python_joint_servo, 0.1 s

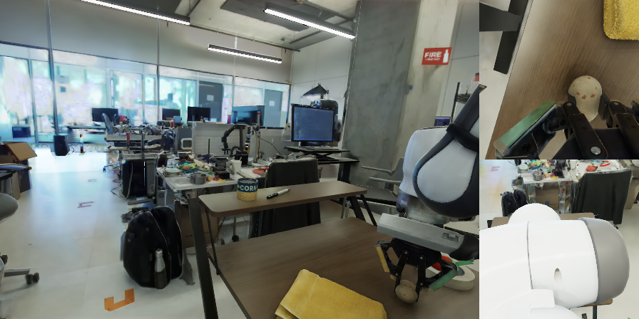R joints 9 39 -6 -127 11 166 59, 522 21 26, 0 0 -100, 91 42 -1, 30. Camera 277 547 371, 89 -42 -17, -42 -91 5
arm.servo_j([0.165, 0.681, -0.102, -2.212, 0.193, 2.891, 1.029])
arm.gripper.move(0.030)

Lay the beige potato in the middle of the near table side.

arm.servo_j([0.158, 0.690, -0.096, -2.206, 0.196, 2.898, 1.026])
arm.gripper.move(0.000)
